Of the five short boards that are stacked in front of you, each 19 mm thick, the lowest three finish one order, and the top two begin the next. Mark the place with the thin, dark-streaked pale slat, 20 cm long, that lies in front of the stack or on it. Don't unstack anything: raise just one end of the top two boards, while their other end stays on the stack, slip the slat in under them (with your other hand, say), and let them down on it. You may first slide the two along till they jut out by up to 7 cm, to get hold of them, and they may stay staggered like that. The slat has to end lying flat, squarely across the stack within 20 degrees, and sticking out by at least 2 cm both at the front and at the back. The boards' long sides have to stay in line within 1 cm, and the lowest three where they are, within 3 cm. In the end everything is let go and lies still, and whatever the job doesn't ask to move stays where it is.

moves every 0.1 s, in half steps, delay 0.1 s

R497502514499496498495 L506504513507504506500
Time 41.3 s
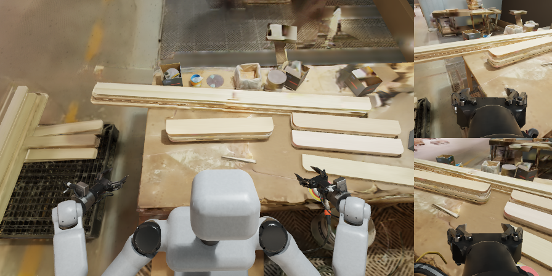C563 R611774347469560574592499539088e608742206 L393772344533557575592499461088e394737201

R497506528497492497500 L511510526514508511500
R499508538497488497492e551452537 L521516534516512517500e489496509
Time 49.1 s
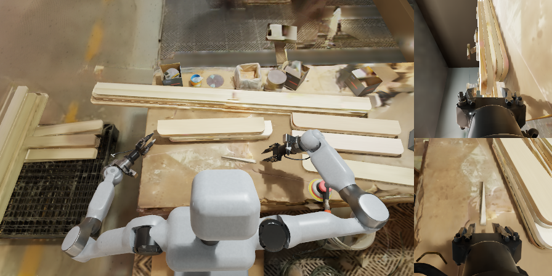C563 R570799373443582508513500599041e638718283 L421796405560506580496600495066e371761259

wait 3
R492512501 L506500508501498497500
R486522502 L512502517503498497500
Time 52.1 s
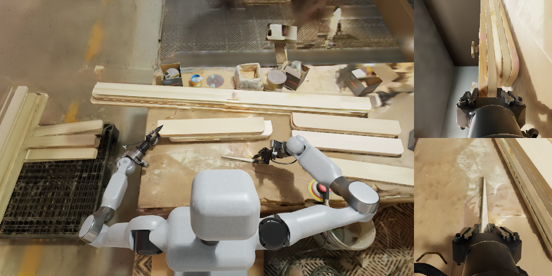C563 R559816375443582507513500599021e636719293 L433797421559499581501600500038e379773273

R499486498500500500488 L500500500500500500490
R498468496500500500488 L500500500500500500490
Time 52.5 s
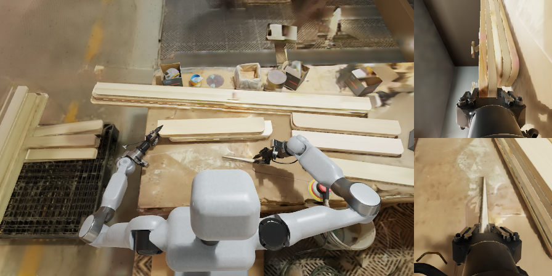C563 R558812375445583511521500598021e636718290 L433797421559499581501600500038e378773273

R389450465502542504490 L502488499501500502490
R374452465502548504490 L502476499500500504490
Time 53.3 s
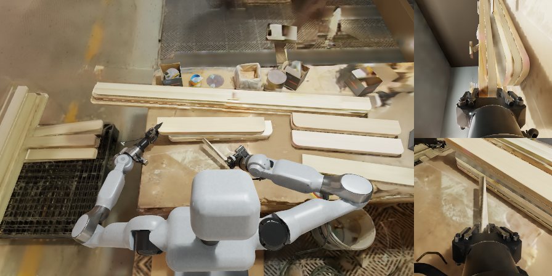C563 R518800370461581543574500568021e630717307 L433790421558504581495600499038e374767272

R461492491500508500490 L500492500
R488494498 L500492500
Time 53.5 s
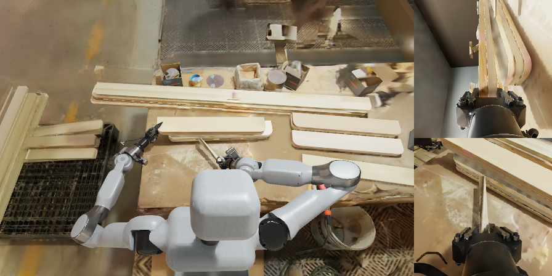C563 R512800369465582544578500563021e625715317 L433789421558504581494600499038e374766272

R496496500 L500492500
R496496500 L500494500
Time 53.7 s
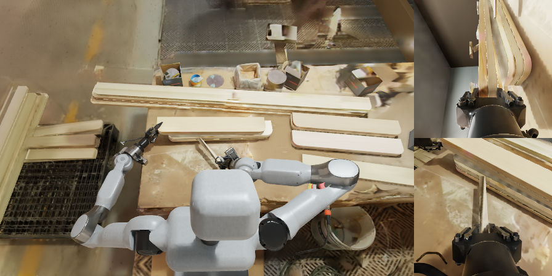C563 R512800369465582545578500562021e624715318 L433789421558504581494600500038e374766272

R496496500 L500494500
R496496500 L500496500
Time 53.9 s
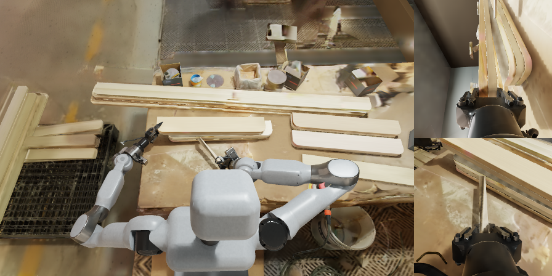C563 R512800369465582545578500562021e624715318 L433789421559504581494600500038e374766272

R497496499
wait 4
R489500509500508500490
R480500520500514500490
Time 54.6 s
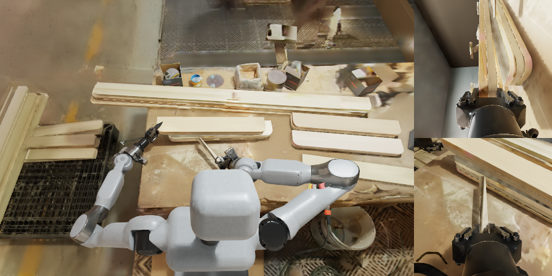C563 R511799369465582545579500561021e623714319 L433789420559504581494600500038e374766272

R463502536502526499490
R454502550502538499490
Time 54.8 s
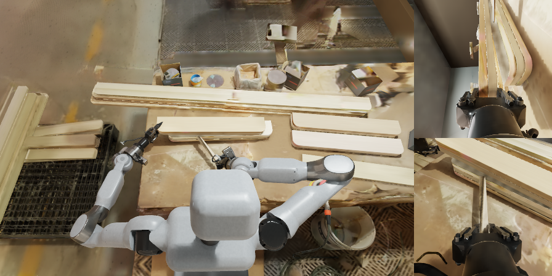C563 R508799371468582548583500555021e619714325 L433789420559504581494600500038e374766272

R439504559499540498490
R437504571499542498490
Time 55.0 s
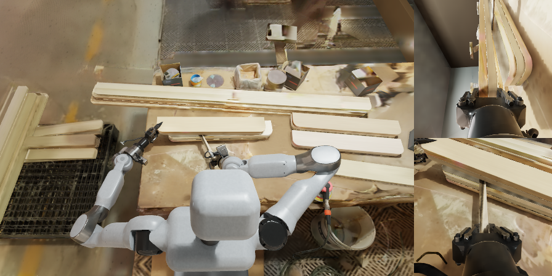C563 R503799376475582552590500543021e609715335 L433789420559504581494600500038e374766272

R437502582500540500490
R441504585500540500490e377490562
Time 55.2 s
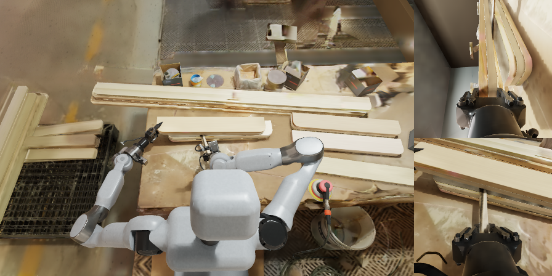C563 R494799385485582555597500526021e593716346 L433789420559504581494600500038e374766272

R449504583502536499490e387478547
R457500582504530498490
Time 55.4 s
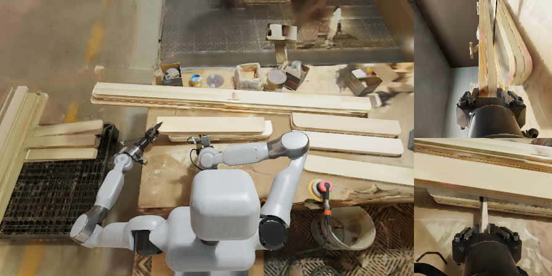C563 R489800391490582556599501516021e584715350 L433789420559504581494600500038e374766272

R479508562502522499490 L498512501500500496490
R488516538500512500490 L498526501501500493490
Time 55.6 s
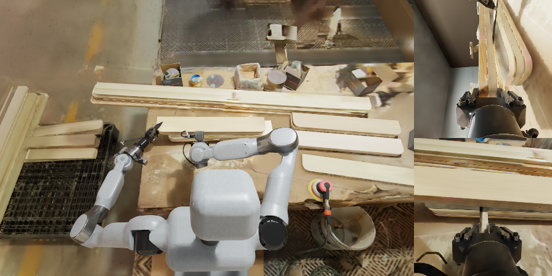C563 R485800399496581558600501506021e575715354 L433789421559503581495600500038e374766272

R498516516499506498490e478490505 L498534501499500494490
R501508506e486480502 L498530501499500494490e506510508
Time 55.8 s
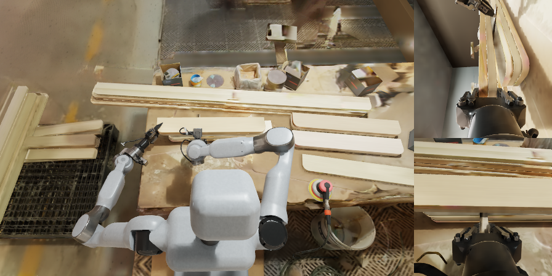C563 R484802401498582557600501503021e572714354 L433792421559501581497600500038e375768273

R502500506 L498524501
R503500503 L498520501500500496490
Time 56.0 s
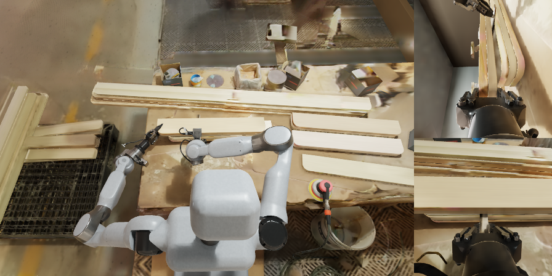C563 R484802401498582558600500503021e571713354 L433794421559501581498600500038e376769273

L500512500
L500506500
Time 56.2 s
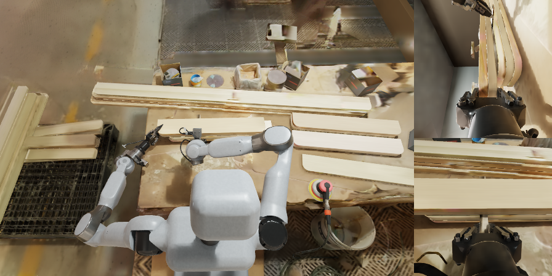C563 R484802401498582557600500503021e571713354 L433796421559500581500600501038e376769274

hold
hold
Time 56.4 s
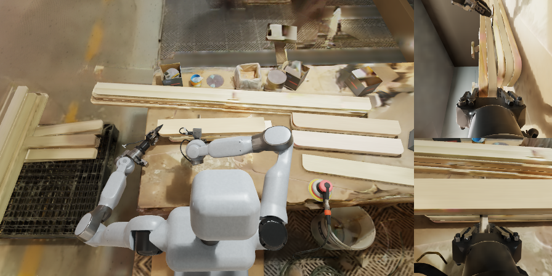C563 R484802401498582557600500503021e571713354 L433796421559500581500600501038e376769274

R501500502500500500521 L500502500500500500528
R501500502500500500521 L500502500500500500528
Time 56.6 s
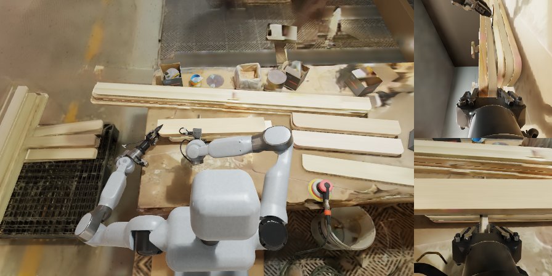C563 R484802401498582558600500503022e571713354 L433795421559499581500600501041e376769274

R501500502500500500517 L500506500498500501521
R500502500500500500505 L501512497496500502506
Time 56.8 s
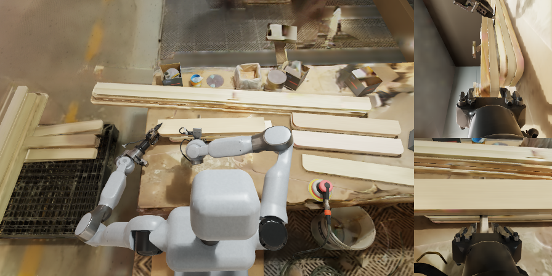C563 R484802401498582558600500503039e571713354 L433795421559498581500600502062e376770274

L501510497
L501506497
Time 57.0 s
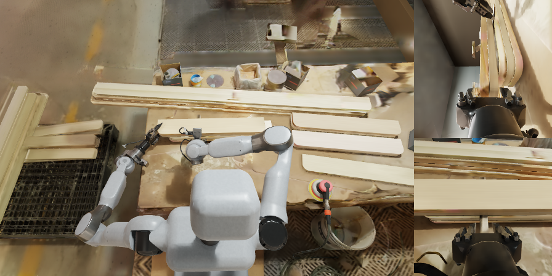C563 R484802401498582558600500503041e571713354 L433795421559499581500600501065e376770274

L499504498
R500490491 L491504489
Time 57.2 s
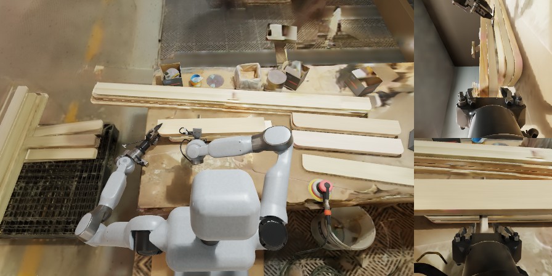C563 R484802401498582558600500503041e571713354 L433796421559499581500600501065e376769274

R500480485 L484502479
R500458470 L470500461
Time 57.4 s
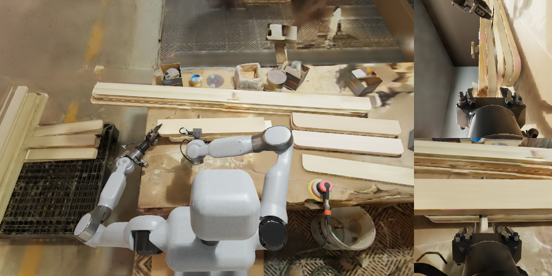C563 R485801401499582558600500503041e572712354 L432796419559500581500600500065e375768273

R500444461 L460498448
R496436456 L455502441
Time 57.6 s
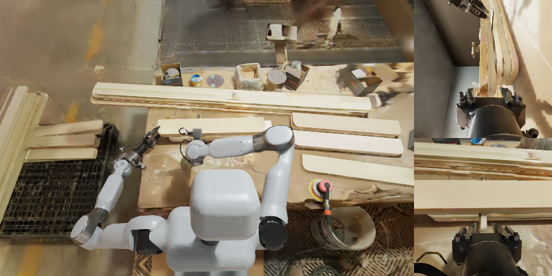C563 R485795396499582557600500502041e572709354 L427796414559499581500600501065e373764268

R498438455e502448490 L457502440
R498452466e500452491 L469502453
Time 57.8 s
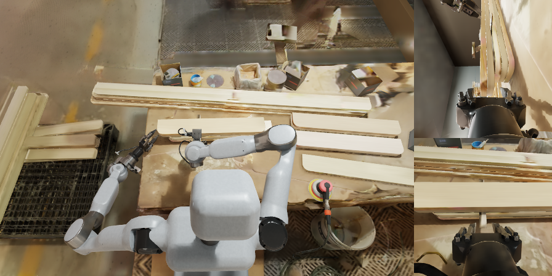C563 R485789392499582557600500502041e573705353 L423795408559499581500600501065e370759265

R499464478 L477504466
R501484487 L491500484
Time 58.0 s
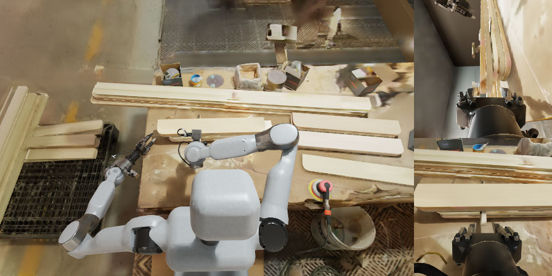C563 R485785390499582558600500503041e573701352 L420796404559500581500600501065e369756263

R499492494 L496500495
R500498496
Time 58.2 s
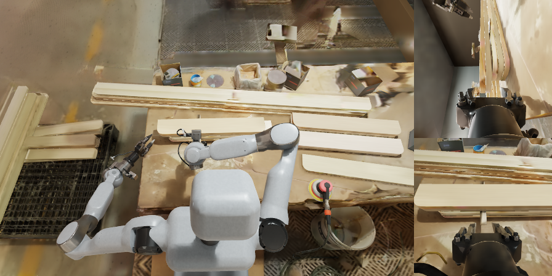C563 R485785390498582558600500503041e573701352 L420796404559500581500600500065e368755262

R501498497
hold
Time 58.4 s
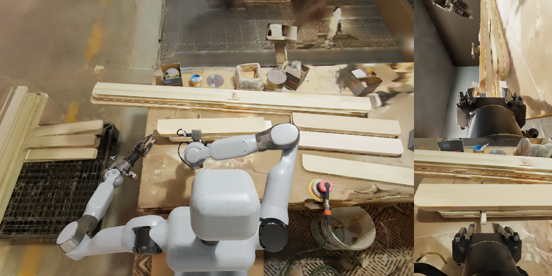C563 R485785389498582558600500503041e573701352 L420796403559500581500600500065e368755262

hold
hold
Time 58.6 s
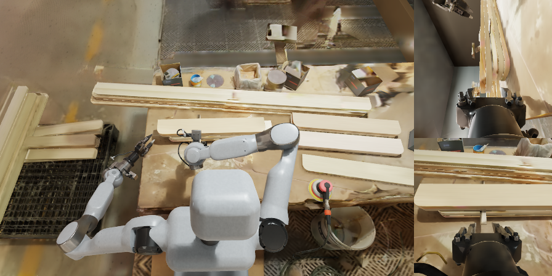C563 R485784389498582558600500503041e573701352 L420796404559500581500600500065e368755262

hold
hold
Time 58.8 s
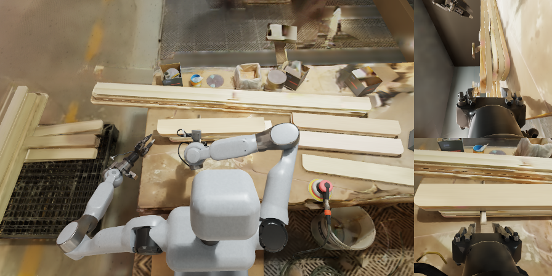C563 R485784389498582558600500503041e573701352 L420796404559500581500600500065e368755262

hold
hold
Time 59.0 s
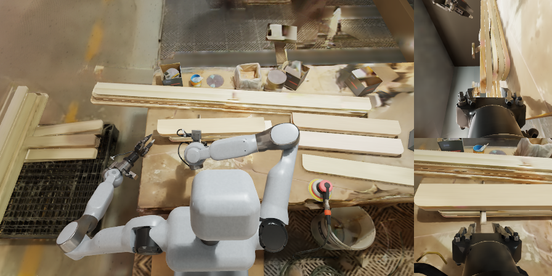C563 R485784389498582558600500503041e573701352 L420796404559500581500600500065e368755262

hold
hold
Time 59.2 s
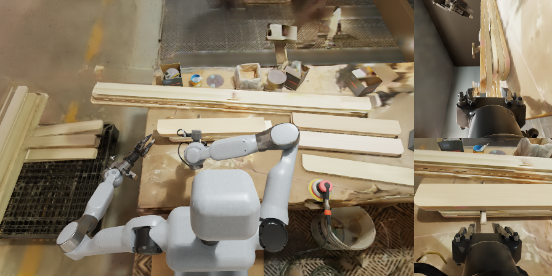C563 R485784389498582558600500503041e573701352 L420796404559500581500600500065e368755262

hold
hold
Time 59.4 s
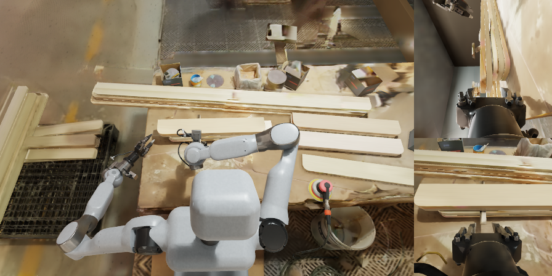C563 R485784389498582558600500503041e573701352 L420796404559500581500600500065e368755262

done
